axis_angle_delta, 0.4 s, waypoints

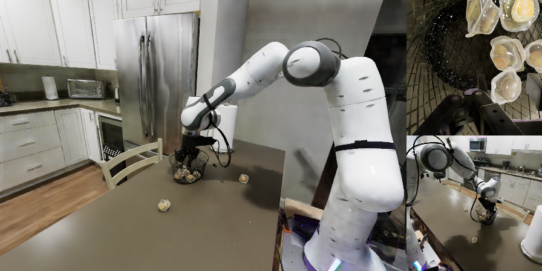R 622 -91 46, 8 12 -99, 38 92 14, 47. Camera 224 558 483, 40 -85 -33, -89 -45 7

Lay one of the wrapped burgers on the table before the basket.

position: 1.1 0.2 -1.5; rotation: 0.42 -0.85 -0.30 1.7; gripper: 4.7
